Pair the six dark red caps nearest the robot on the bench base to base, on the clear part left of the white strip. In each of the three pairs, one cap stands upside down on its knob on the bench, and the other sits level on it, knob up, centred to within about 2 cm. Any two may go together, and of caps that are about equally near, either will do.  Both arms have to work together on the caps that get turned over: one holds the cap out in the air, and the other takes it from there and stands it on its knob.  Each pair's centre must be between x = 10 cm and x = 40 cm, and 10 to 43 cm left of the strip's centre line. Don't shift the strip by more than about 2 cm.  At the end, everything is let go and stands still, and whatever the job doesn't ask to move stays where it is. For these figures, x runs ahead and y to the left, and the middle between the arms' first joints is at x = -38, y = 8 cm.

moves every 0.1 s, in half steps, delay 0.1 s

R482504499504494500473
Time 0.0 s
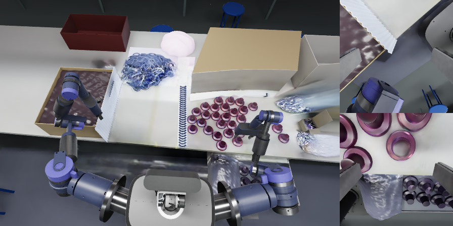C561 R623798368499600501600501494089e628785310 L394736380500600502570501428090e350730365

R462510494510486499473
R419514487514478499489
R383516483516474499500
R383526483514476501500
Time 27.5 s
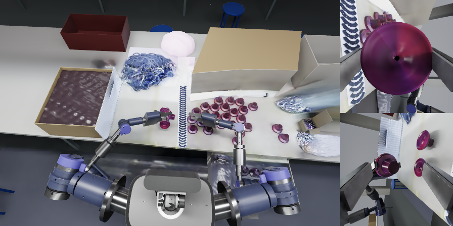C561 R535778399412528538534593511062e608793290 L498783401590530531534407489077e377789312

R532540496515488443500 L416538509517512557500
R524544499517490443500 L418540509517512557500
R514548497517490445500e521486543 L421544511515514555500
R512548499517488445500e509486544 L422548511515514555500
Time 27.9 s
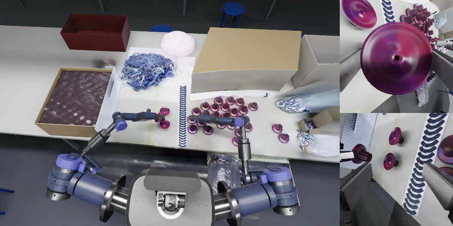C561 R541787398427558536568569525062e619790300 L481792403574561529567431474077e366781325

R506548500517488443500 L428554508517512557500e493470545
R506548502517490443500 L434560508517512557500e502476536
R504548500515490445500 L450560507517514555500
R504548500515488445500 L466558504515514555500
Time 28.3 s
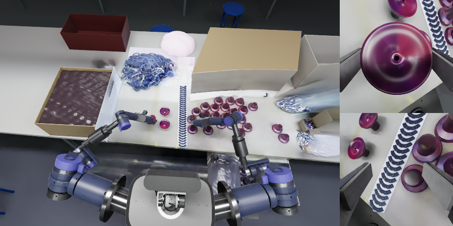C561 R542798398453579539587533537062e620787309 L466804404546583532586467460077e364775335

R504542502513490453500 L480542503513510547500
R502536502512492461500 L494524502512508537500
R500524500507496480500 L500510502507506520500
R500514500
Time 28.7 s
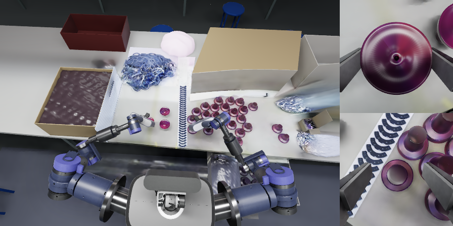C561 R543806397477586545589501545062e618785315 L462812404521590537588499453077e370771342

R500506500
hold
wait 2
R502524502 L500510500
R502546502 L500520500
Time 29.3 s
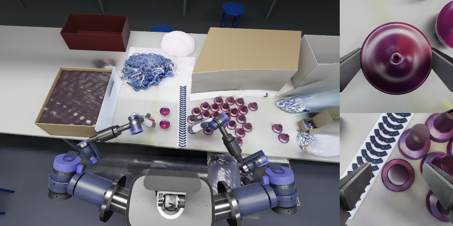C561 R543808398477586545589500545062e618785314 L463812404521590537588500452077e372771343

R504554500 L498528502
R502554500 L498534500
R502540500498502500500 L498526500
R502526500 L500516500
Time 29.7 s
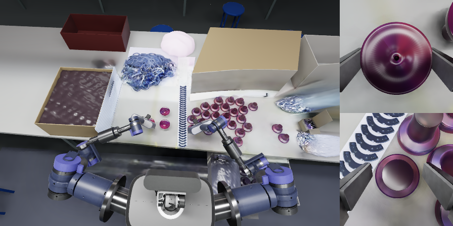C561 R543818398477587545589500545062e619787310 L462817405521590537588500452077e371772341

R500510500 L500506500
hold
hold
hold
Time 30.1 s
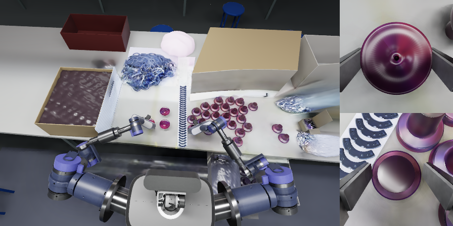C561 R543820398478587544590500544062e620788309 L462819405520590537588500452077e371772341

R500500500500500500460 L500500500500500500514
R500500500500500500460 L500500500500500500513
R500500500500500500460 L500500500500500500506
R500500500500500500460
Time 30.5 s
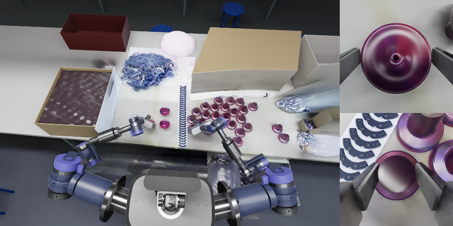C561 R543820398478587545590500544043e620788309 L462819405520590537588500452089e371772341

R500500500500500500460
R500500500500500500460
R498484500 L498484500
R498468500 L498466500
R470434504500498500490 L474430500498496500500
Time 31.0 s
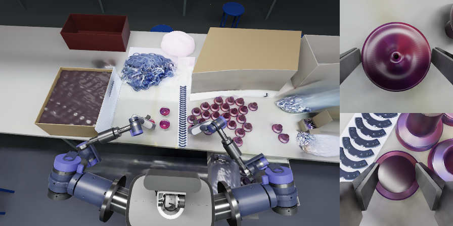C561 R544818398478587544590500544043e617786312 L462816405520591537588500452089e370771342

R446408505500494500490 L452400499498492500500
R416414509502490500490 L428402500498488502500
R398436510502488500490 L414414499496486502500
R384454509500488502490 L402422498494484502500
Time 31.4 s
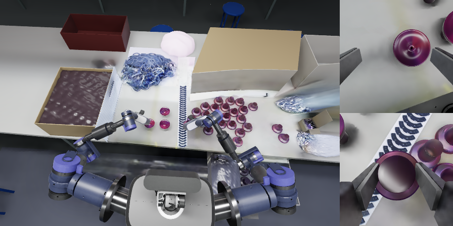C561 R531803399476587543588500548043e608782321 L450799404517592537591500458089e366767345

R382466511500488502490 L398426498494484502500
R380478509500488500490 L410434497496486500500e470486502
R378484509500488500490e407466518 L424440499496486500500e482488503
R378492509500488500490e409466511 L450458497496488502500
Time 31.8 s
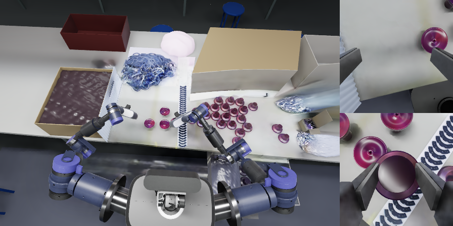C561 R507797401472587541583500556043e590775328 L430784404512593535595500468089e359763347

R376498509500490500490 L472472498496490502500
R390502509502488500490 L488486501
R404504506502488502490 L498494502
R434506504500490502490
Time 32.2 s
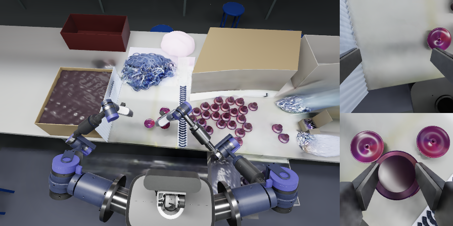C561 R483798403469587539578500562043e574768330 L425779403509594533596500473089e359761348

R460504502500492500490 Le512512493
R482500501 Le510512493
R494498500
hold
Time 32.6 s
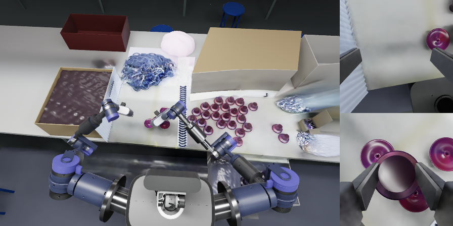C561 R476799404468587538576500565043e569765331 L425779403509594533596500473089e360762348

hold
hold
R474502502500500500506
R448504503
R436514504
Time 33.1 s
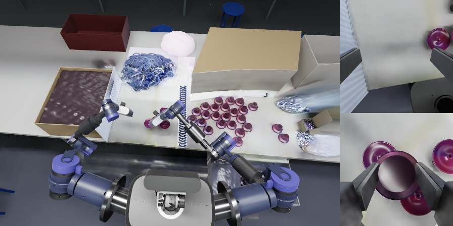C561 R472799404467587537575500566043e567763331 L425779403509594533596500474089e360762348

R434528504
R456538503
R480540499
R494532498
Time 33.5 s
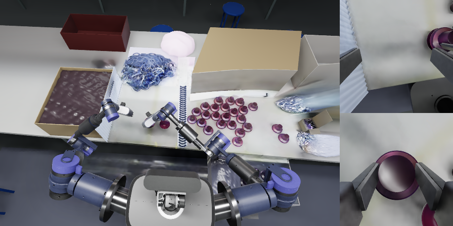C561 R461805405467587537575500566043e559759330 L425779403509594533597500474089e360762348

R498520500
R500510500
hold
hold
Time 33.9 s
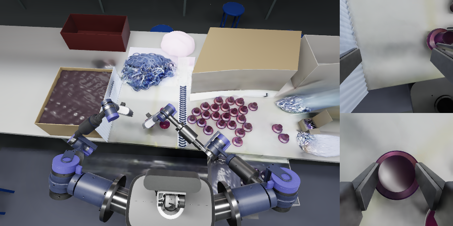C561 R461809405467587537575500566043e559759329 L425779403509594533596500474089e360762348

hold
R500498500498500500520
R500498500498500500520
R506484498500500500507
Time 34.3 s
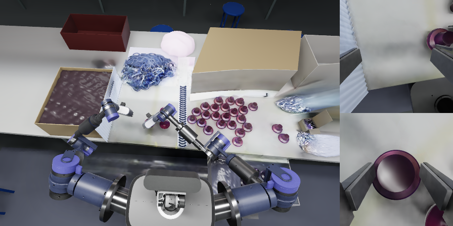C561 R462809405467587537576500566059e559760329 L425779403509594533596500474089e360762348

R512470493
R549448487500504500500
R585432483500508500500
R609446485500512500500
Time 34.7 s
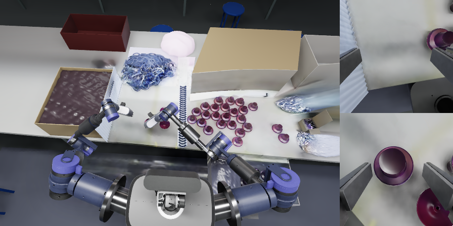C561 R468801402468587538576500565063e563762330 L425779403509594533596500474089e360762348

R618462489500514502500
R624476491498514500500
R626484490498514500500e580534499
R626490492500516500500
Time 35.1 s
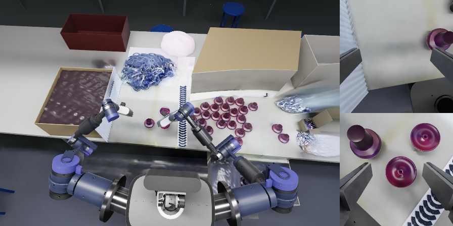C561 R492793400471587541582500557063e578770329 L425779403509594533596500474089e360762348

R628496492500516500500
R628502492500514500500
R628504494500514500500
R628508494500516500500
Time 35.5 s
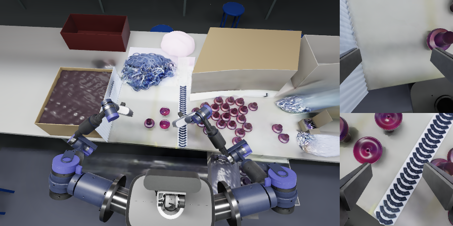C561 R519791398476586544588500548063e595777326 L425779403509594533596500474089e360762348

R628514494500516500500
R626520494500514500500
R626522494500514500500
R626530494500516500500e575522445
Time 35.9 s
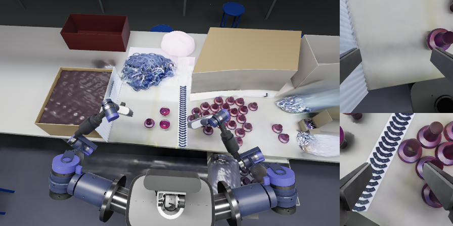C561 R548795397481586547593500537063e615783318 L425779403509594533596500474089e360762348

R624536495498516500500e572520438
R604544494498512500500
R586550497500510500500
R550544497
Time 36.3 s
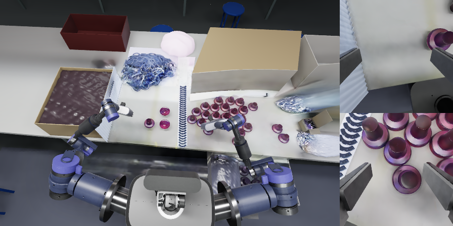C561 R568802396485586549596501528063e627786308 L425779403509594533596500474089e360762348

R524534499
R508516500
R502504500
hold
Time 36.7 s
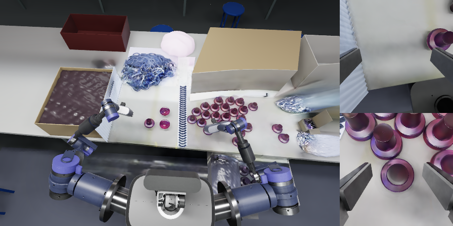C561 R573808395486586549596500527063e632788302 L425779403509594533596500474089e360762348

hold
R500522502
R500544502
R500554498
R500552500
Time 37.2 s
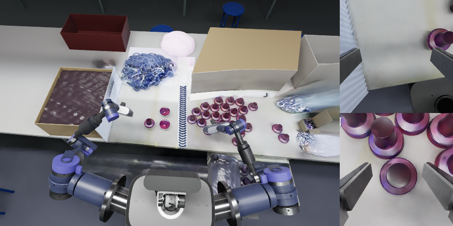C561 R573813396485586549596501527063e633788299 L425779403509594533596500474089e360762348

R500538500
R500524500
R500510500
hold
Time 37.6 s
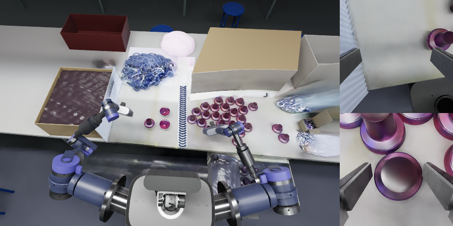C561 R573820396486586549596501527063e634789296 L425779403509594533596500474089e360762348

hold
hold
R500500502500500498460
R500500500500500498460
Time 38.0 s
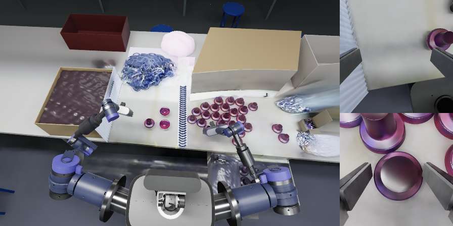C561 R573820396486586549596501527054e634789296 L425779403509594533596500474089e360762348

R500500500500500500460
R500500500500500500460
R500500500500500500460
R500500500500500500460
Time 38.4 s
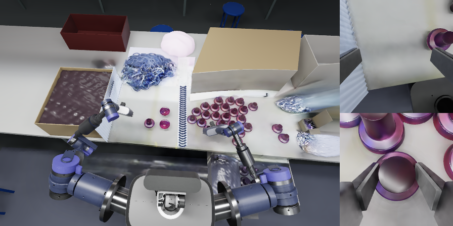C561 R573820396486586549596500527043e633789297 L425779403509594533596500474089e360762348

R498482500
R496464502
R467432516500496500490
R440406528500494500490
R410414541502490502490
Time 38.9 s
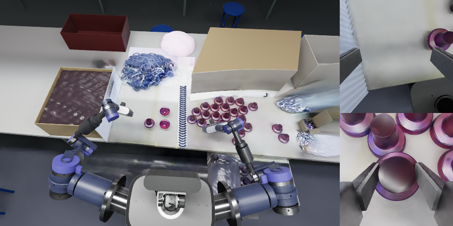C561 R569811398486587548596500528043e629788304 L425779403509594533596500474089e360762348

R395436548502488502490
R385456549502488500490
R381466551500490500490
R379478551500490500490
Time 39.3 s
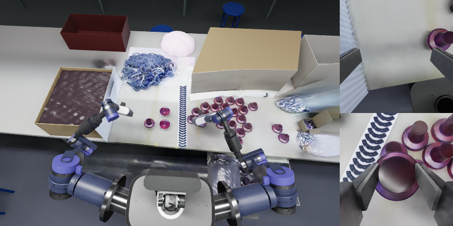C561 R547799407482586547593500536042e612782320 L425779403509594533596500474089e360762348

R379484551502488500490
R379492551500488500490
R379496551500488502490e408458534
R390500545502488502490e419460525
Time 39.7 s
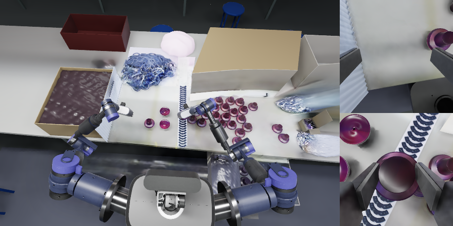C561 R523797418478586546590500543042e595774331 L425779403509594533596500474089e360762348

R402506538500488500490
R434504528500490500490
R459502516500492500490
R482504507
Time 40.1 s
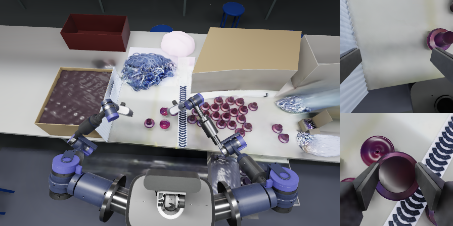C561 R506798426475586544587500550042e583767335 L425779403509594533596500474089e360762348

R494500502
hold
hold
R475500510500500502506
R451502521
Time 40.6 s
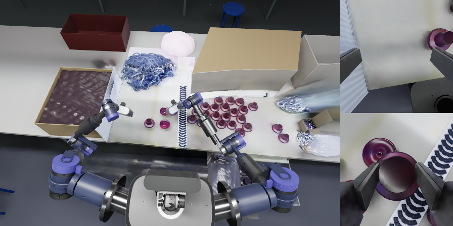C561 R504798427474586544586500551042e580765336 L425779403509594533596500474089e360762348

R439514526
R435526526
R457536515
R478540507
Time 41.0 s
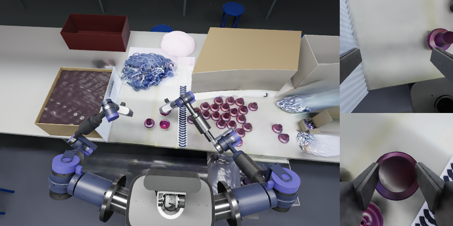C561 R492802431473586543586501551043e573760338 L425779403509594533596500474089e360762348

R492532502
R498522500
R500510500
hold
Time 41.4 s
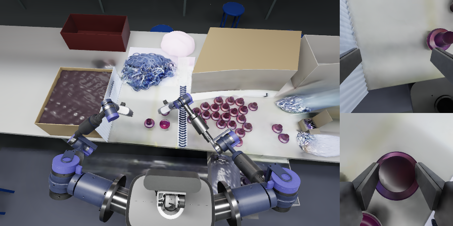C561 R490808432473586544586501551043e571760337 L425779403509594533596500474089e360762348

hold
hold
R500498500500500500520
R500496500500500500520
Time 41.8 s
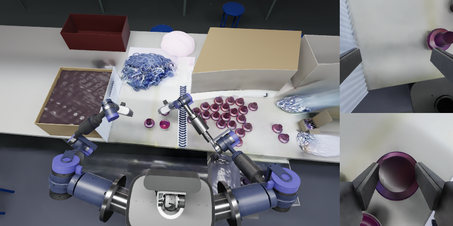C561 R490808432473586544586501551049e571760337 L425779403509594533596500474089e360762348

R506482496500500500508
R510468491
R543442477498504500500
R578422467496506498500
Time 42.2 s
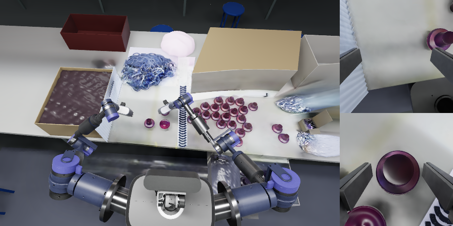C561 R492803430474586543586501551062e573761337 L425779403509594533596500474089e360762348

R606438466494510496500
R620460465492512496500
R628482466492512496500
R630492468492512496500e557534481
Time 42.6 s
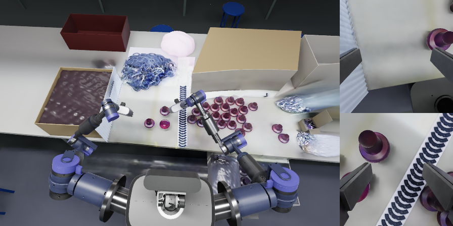C561 R514792422479589541589501545062e584766337 L425779403509594533596500474089e360762348

R630508468492512494500e557536477
R628518470492512496500
R627530472492512496500
R627540472490512495500
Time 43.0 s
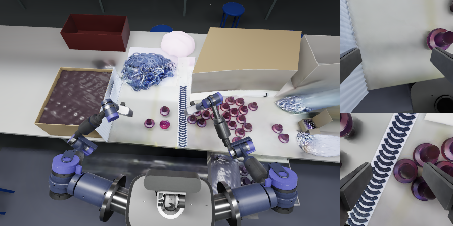C561 R541794416485592537593501537062e597773333 L425779403509594533596500474089e360762348

R605554478492510494500
R583562483494508496500
R545552489
R518538495
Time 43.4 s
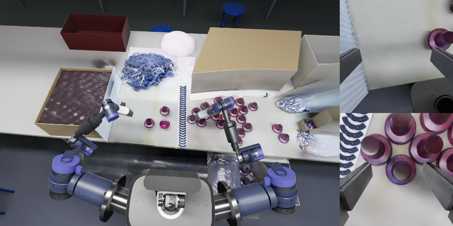C561 R561805412490594533595500530062e609778327 L425779403509594533596500474089e360762348

R506518500
R502506498
hold
hold
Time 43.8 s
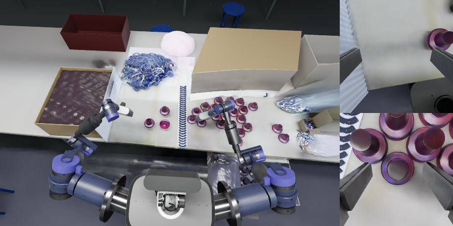C561 R562808411490594533595500530062e611780324 L425779403509594533596500474089e360762348

R502522502
R502544502
R502554498
R502554498
R502538498
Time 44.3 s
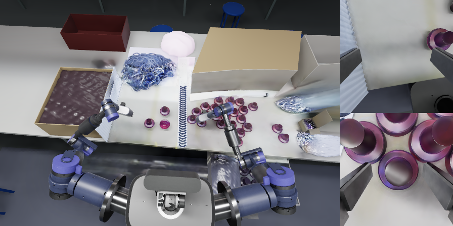C561 R562816411489594533595501530062e612782321 L425779403509594533596500474089e360762348

R500524500
R500510500
hold
hold
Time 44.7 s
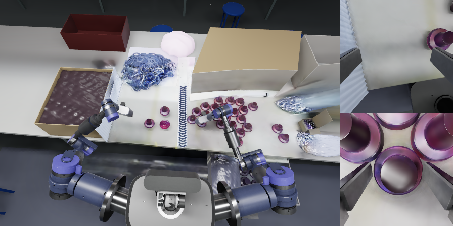C561 R562820411489594533595501530062e612783319 L425779403509594533596500474089e360762348

hold
R500500500500498500460
R500500500500498500460
R500500500500500500460
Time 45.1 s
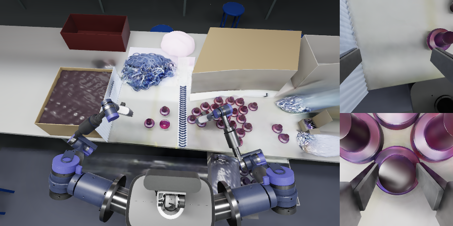C561 R562820411489594533595500531043e613783319 L425779403509594533596500474089e360762348

R500500500500500500460
R500500500500500500460
R500500500500500500460
R498482500
R496466500
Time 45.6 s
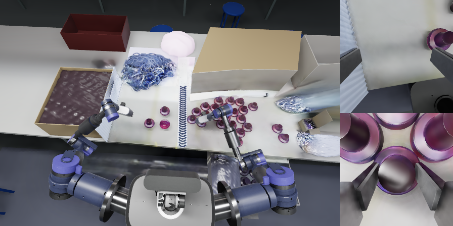C561 R562820411490594532595500531042e612782320 L425779403509594533596500474089e360762348

R472430498502496500490
R448402495502492500490
R415410493500486502490
R395432490500484502490
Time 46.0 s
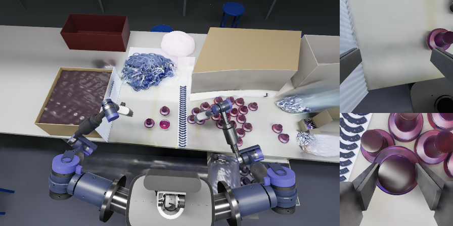C561 R553803410488594533593500536042e605778326 L425779403509594533596500474089e360762348

R381456487500484500490
R375470485500484500490
R373484486500484500490
R373494486500484500490
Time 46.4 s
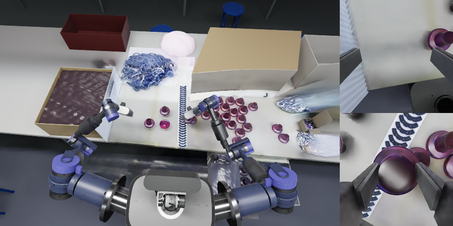C561 R530797408484594530589500546042e592773332 L425779403509594533596500474089e360762348

R387502487502484500490
R399506488502484500490
R431506492500486500490
R456504495500488502490
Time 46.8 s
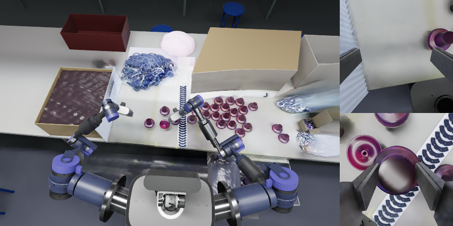C561 R508798405481594529583500556042e580768333 L425779403509594533596500474089e360762348

R482502497
R496500498
hold
hold
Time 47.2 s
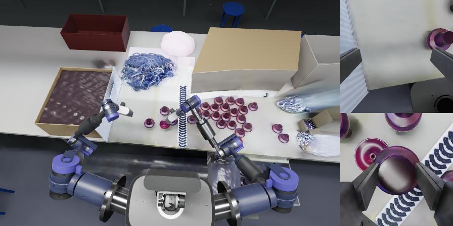C561 R505799405480594528581500558042e577767333 L425779403509594533596500474089e360762348

R474502498500500498506
R449504493
R437516492
R435530492
R457538493
